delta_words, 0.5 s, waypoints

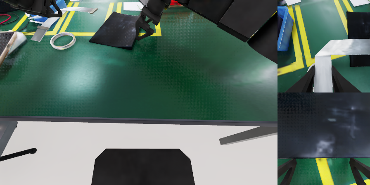R 13 300 459, -43 90 11, 26 0 96, 100. L -279 224 434, 19 77 61, 96 0 -29, 31. Base. Camera 321, 0 87 50, 100 0 0

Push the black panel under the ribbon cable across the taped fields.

R left 9 down 3 away 5 tipaway 0 open 1 L right 0 tipaway 0 close 4 B500500500
